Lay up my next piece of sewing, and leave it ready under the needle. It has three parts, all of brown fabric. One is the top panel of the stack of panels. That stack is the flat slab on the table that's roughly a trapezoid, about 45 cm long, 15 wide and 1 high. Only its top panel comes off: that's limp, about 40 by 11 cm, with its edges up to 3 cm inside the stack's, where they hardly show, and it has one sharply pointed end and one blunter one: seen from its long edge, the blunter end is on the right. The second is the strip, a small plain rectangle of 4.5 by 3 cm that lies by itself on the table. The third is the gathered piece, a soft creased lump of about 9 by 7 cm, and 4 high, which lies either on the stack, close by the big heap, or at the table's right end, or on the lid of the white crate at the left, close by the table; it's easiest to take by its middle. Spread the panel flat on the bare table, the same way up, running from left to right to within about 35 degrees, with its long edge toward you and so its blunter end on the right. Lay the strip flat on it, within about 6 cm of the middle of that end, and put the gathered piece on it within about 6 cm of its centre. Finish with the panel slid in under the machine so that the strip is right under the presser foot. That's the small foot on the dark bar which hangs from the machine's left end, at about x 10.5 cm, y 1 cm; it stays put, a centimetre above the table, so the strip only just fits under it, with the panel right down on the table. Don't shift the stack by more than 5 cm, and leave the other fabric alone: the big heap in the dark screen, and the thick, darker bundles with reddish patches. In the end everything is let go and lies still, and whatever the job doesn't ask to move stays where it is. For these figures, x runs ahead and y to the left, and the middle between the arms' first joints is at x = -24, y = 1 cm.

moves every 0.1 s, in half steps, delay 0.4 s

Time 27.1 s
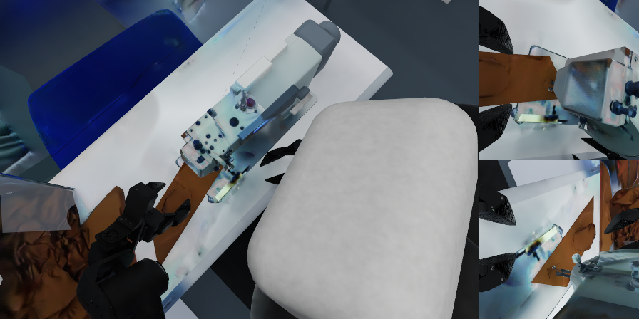C578 R517706281422557475469500595040e640628270 L459694267534577554585500447071e474648157

hold
hold
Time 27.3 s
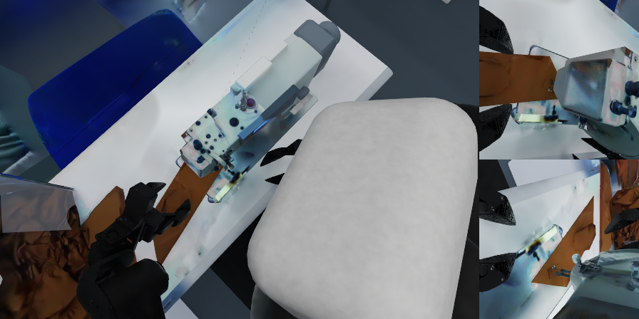C578 R517706281422557475469500595040e640628270 L459694267534577554585500447071e474648157

hold
hold
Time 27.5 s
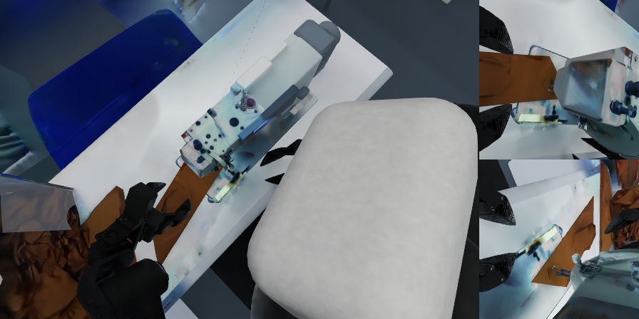C578 R517706281422557475469500595040e640628270 L459694267534577554585500447071e474648157

done
